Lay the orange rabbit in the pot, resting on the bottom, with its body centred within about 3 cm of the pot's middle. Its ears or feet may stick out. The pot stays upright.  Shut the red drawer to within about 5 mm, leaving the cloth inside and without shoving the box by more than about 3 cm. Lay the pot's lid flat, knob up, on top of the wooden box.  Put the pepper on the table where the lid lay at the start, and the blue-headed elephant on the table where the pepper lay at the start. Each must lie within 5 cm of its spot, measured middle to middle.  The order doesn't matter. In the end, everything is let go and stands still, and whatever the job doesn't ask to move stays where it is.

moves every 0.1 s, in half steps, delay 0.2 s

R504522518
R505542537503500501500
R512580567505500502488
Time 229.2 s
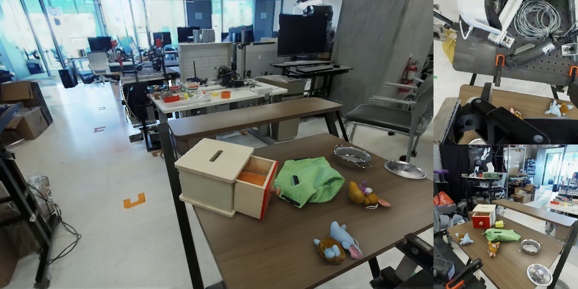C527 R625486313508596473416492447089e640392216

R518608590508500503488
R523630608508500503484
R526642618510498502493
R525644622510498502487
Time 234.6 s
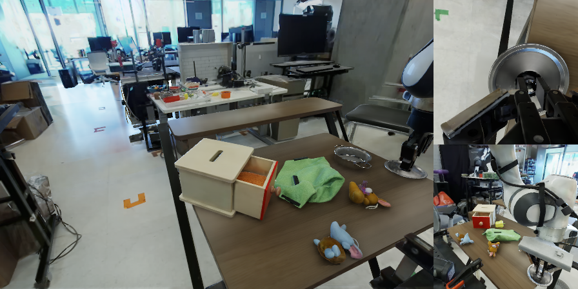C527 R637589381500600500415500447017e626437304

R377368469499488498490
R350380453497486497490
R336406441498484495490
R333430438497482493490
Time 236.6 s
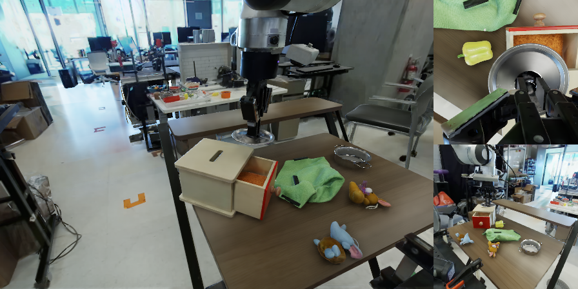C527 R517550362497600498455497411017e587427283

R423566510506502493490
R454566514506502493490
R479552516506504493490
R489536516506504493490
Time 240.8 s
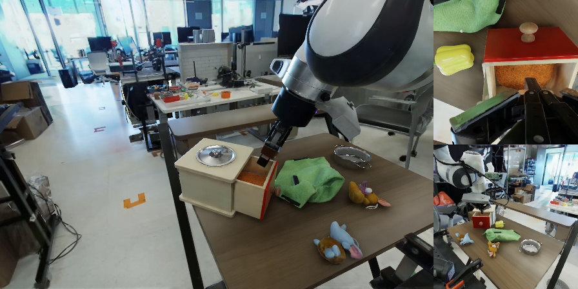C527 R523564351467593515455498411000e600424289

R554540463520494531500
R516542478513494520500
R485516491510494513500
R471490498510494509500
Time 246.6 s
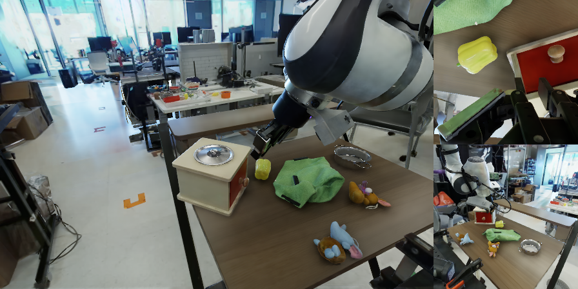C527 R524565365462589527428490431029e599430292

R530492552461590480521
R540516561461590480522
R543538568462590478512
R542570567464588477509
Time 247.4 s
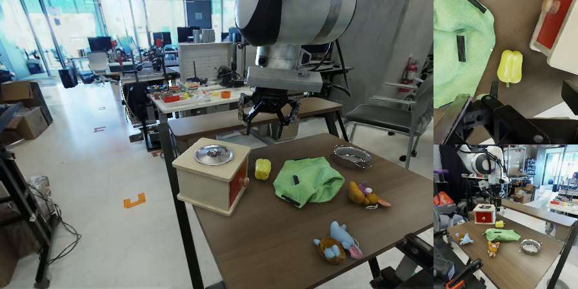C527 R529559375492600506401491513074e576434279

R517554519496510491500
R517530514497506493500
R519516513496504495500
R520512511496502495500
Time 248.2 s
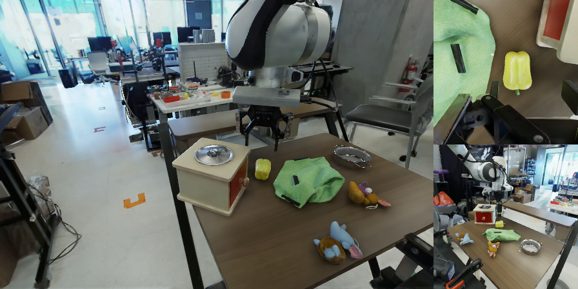C527 R529571379499600500405499530074e574448284

hold
R497498497
R495496498
R496496495
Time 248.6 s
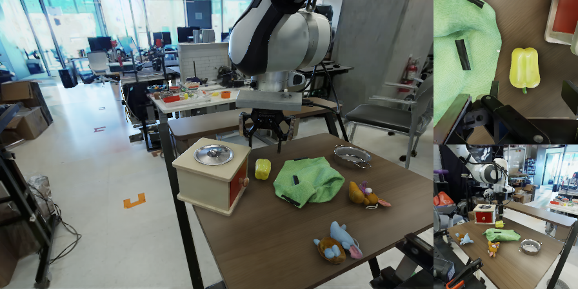C527 R531573380501600500405501531074e574450285

R498498495
R499498494
R499498494
R500498496
R500498496
R501498497
R501498497
R497518503500510500500
R494540507500522500500
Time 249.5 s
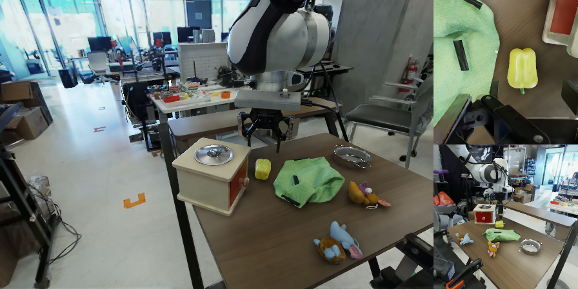C527 R531573380501600499405501530074e574450285

R495564509500526500500
R494582511501526502500
R491580515503518501500
R489568520503512503500
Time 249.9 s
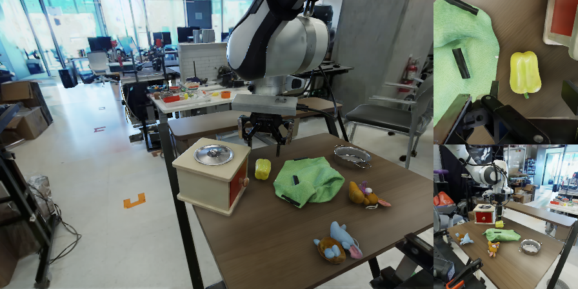C527 R531575379501600499407502538074e573451285

R492552517504506505500
R494538511503504507500
R492526512503502507500
R492516512503502507500
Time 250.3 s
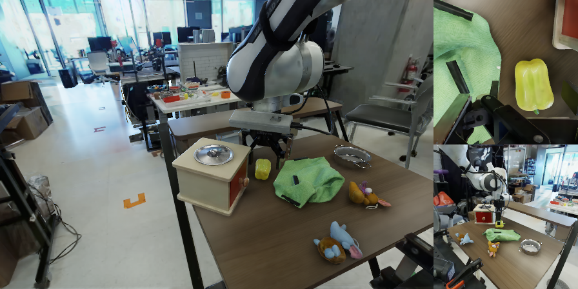C527 R532585378504600498410504544074e573458286

R490512513503502507500
R490510513503502507500
R490510513503502507500
R490510513503502507500
R494510511502500505500
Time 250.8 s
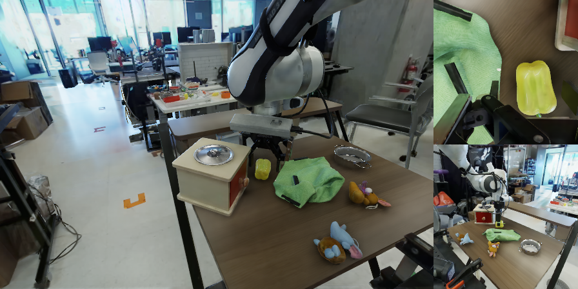C527 R532587378503600498410504544074e573459287

R497510508
R496506506
R496502506
R497500503
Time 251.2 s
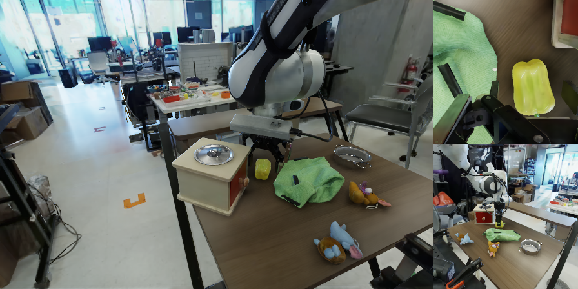C527 R531588379501600499411501546074e573460287

hold
hold
hold
hold
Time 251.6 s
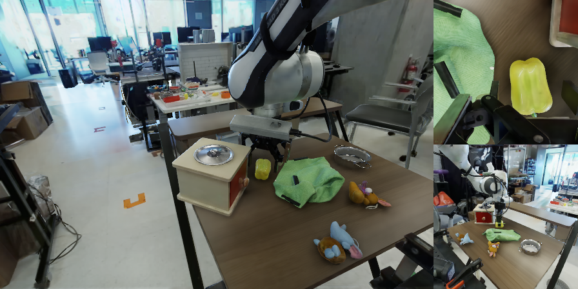C527 R531588380500600500411500545074e573461287

R501500497500502500460
R501500497500502500460
R501500497500502500460
R501500497500500500460
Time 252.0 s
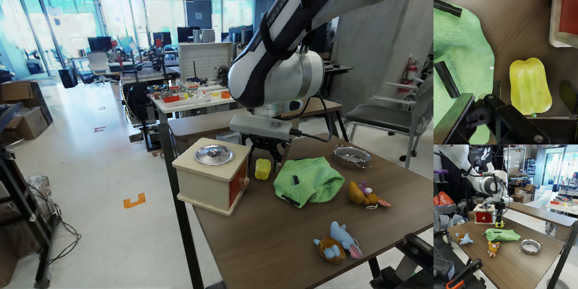C527 R531588380500600500410500545065e573461287

R501500497500500500460
R503500497500500500460
R503500497499500498460
R503500497499500498460
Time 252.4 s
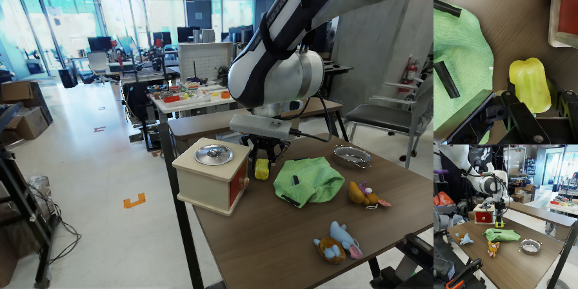C527 R531588380500600500410500545041e573461287

R507474497
R510446498
R545414498499496498490
R579384496499490498490
R629386491499482498490
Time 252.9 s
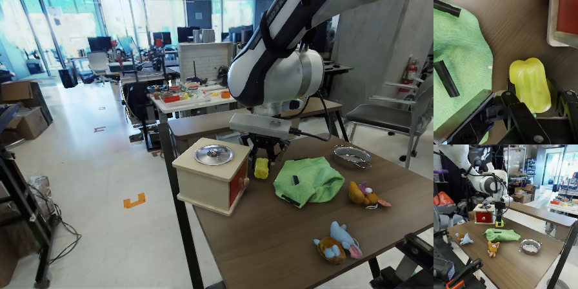C527 R530586380500600500410500545041e573459287

R661400484497476497490
R684430476497472497490
R691452472498468496490
R690470469499464498490
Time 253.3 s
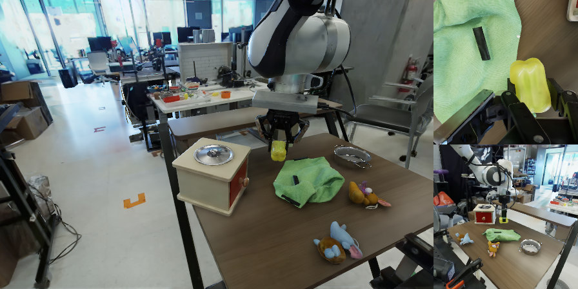C527 R545574383499600501407499538041e578446287

R681478468499460498490
R674480469497460499490
R671478472498458501490
R669476476500460500490
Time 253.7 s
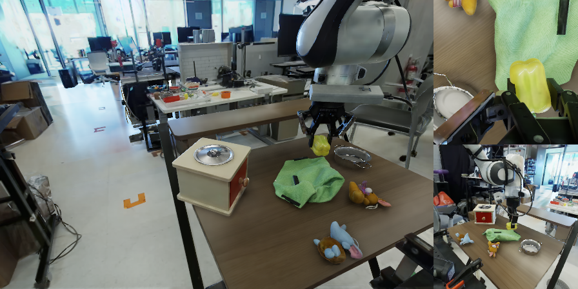C527 R574572383501600500402501522041e588435289

R669476478500460500490
R668486478500462500490
R666494479500464500490
R651518481501468502490
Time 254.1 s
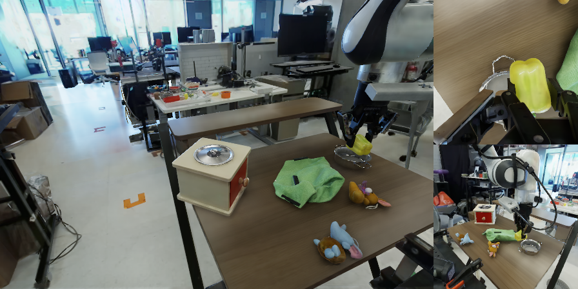C527 R600571382501600500400501503041e600430293

R640538484500472500490
R602554488500478500490e550524530
R571568493502484499490
R536566497501490497490
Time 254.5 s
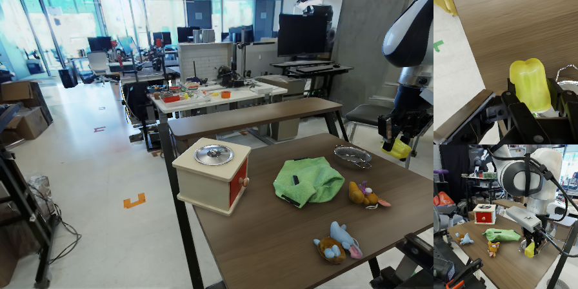C527 R622574380500600499400500491041e611428296

R512560503502494499490
R500544511
R498532516
R501518517
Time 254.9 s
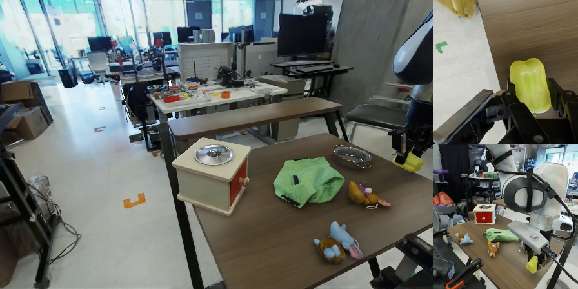C527 R631584377500600498401500485041e615433301

R505508515
R506504515
R506500515
R506500513
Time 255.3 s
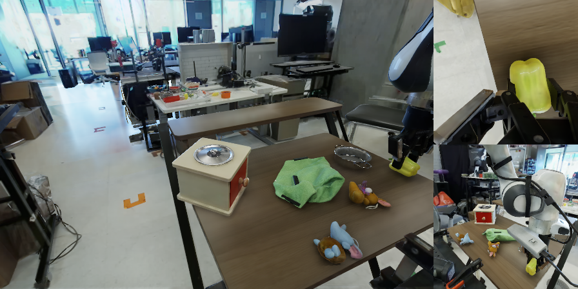C527 R630587377500600498401500484041e615436302

R503502512
R502502510
R502502505
R502502504
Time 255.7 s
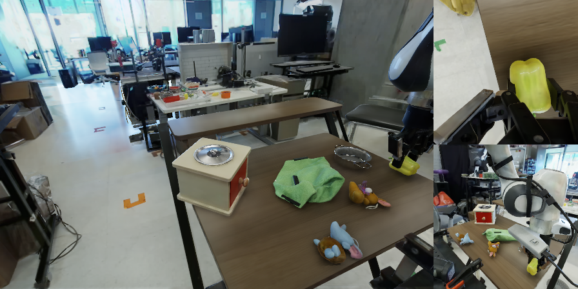C527 R631587378500600499401500484041e615436302

hold
hold
hold
hold
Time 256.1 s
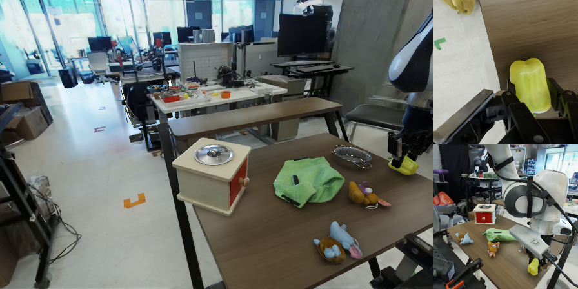C527 R631587379500600500401500484041e616436302

R500498500500500500537
R500498500500500500537
R500498500500500500537
R499498498500500500529
R499498498500500500519
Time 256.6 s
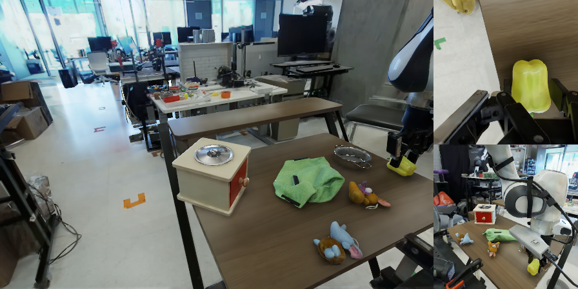C527 R631587379500600500401500484054e616437303

R499498498500500500509
R496474495
R492450492
R468420473500482500500
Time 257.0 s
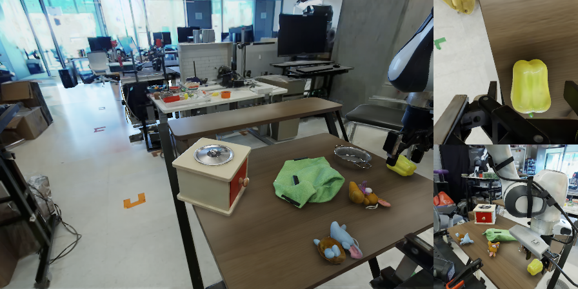C527 R631587379500600500401500484078e615436302

R443394446499466498500
R414396413497440497495
R396406388497422497495
R390430376496410495495
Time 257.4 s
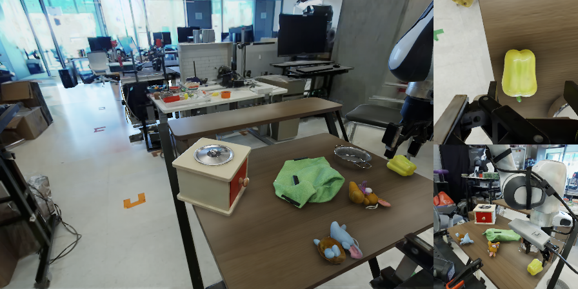C527 R626579380499600502403500474077e615431299

R394448374497404497500
R399464374498404496500
R400474378498406496500
R411490388498422496500
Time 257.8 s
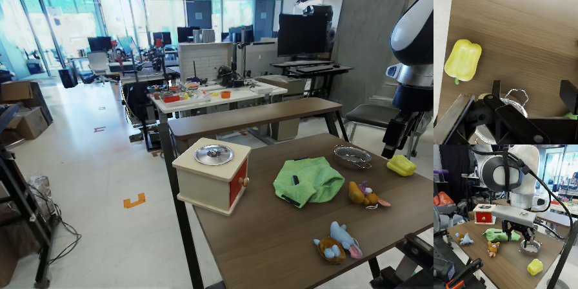C527 R608571367499600501423499436071e611419290

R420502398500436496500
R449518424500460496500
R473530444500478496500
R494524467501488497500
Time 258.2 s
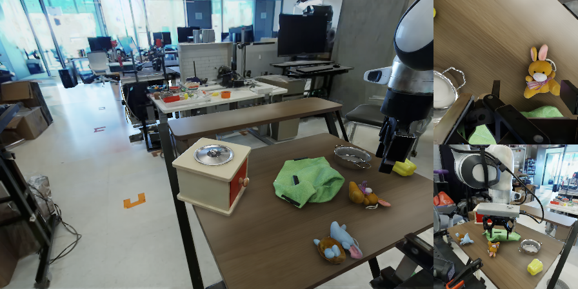C527 R594570354499600500450499413071e609415285

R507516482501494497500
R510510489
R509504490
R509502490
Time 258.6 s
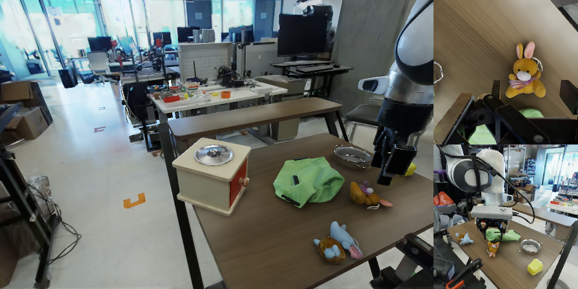C527 R590574349499600500458500409071e607416285

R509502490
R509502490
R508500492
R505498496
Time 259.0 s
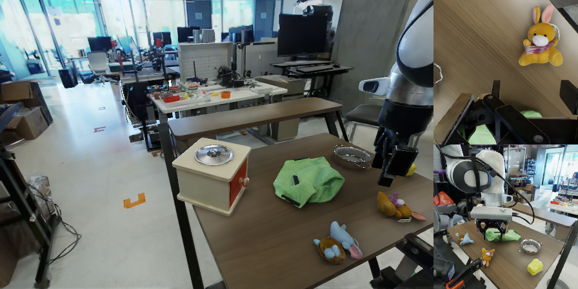C527 R590574349499600500458500409071e607416285

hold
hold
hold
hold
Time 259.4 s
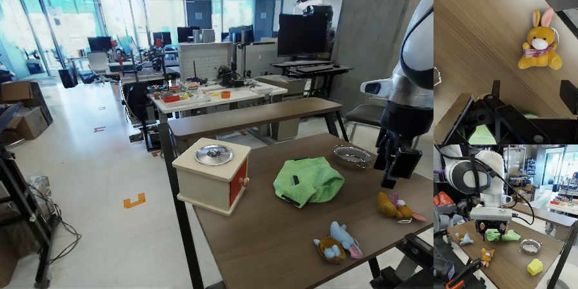C527 R591574348500600500460500408071e607416285

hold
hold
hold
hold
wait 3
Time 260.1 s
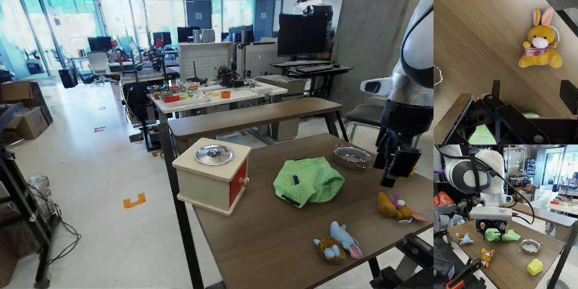C527 R591574348500600501459500409071e607415285

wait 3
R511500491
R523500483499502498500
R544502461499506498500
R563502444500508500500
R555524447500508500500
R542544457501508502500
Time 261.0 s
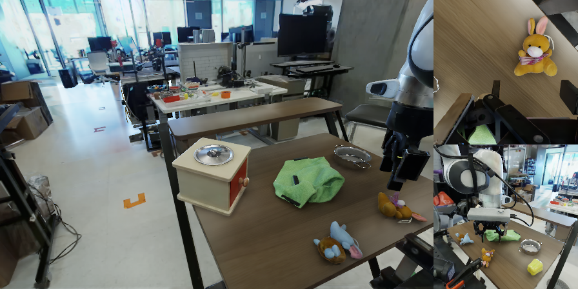C527 R594574344501600499458500409071e608415284

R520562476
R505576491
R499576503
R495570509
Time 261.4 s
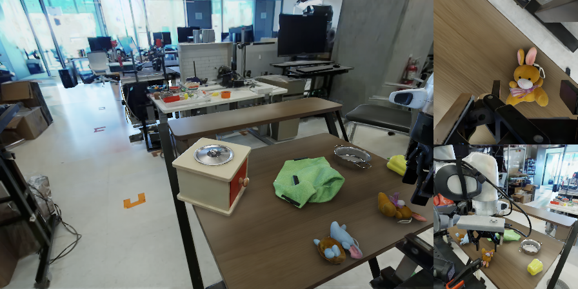C527 R601578338501600499454500411071e611414285

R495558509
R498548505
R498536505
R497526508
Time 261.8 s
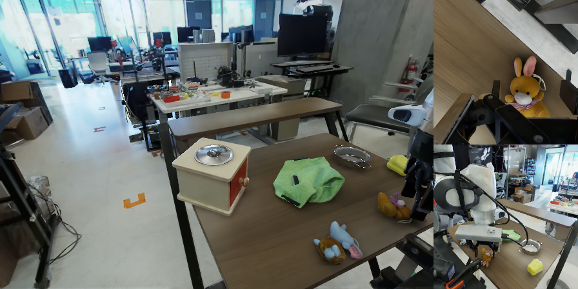C527 R601586336501600499454499411071e610420290

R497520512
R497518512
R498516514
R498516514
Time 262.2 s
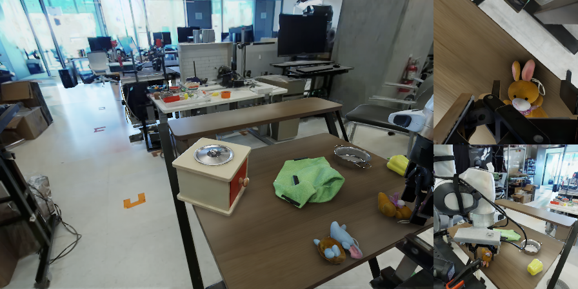C527 R602588335501600499453499411071e610422292

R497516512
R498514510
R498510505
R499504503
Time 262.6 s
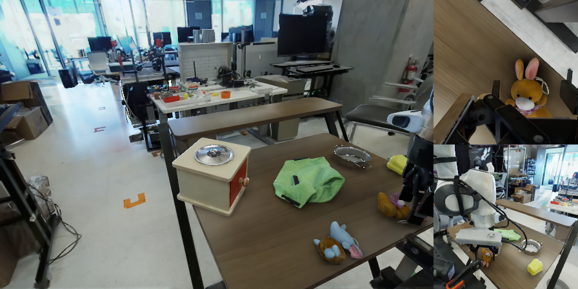C527 R601589336500600500454500411071e610423292

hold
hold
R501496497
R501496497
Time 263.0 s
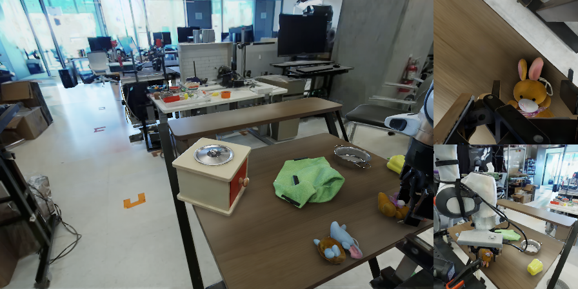C527 R601590337500600500454500411071e610424294

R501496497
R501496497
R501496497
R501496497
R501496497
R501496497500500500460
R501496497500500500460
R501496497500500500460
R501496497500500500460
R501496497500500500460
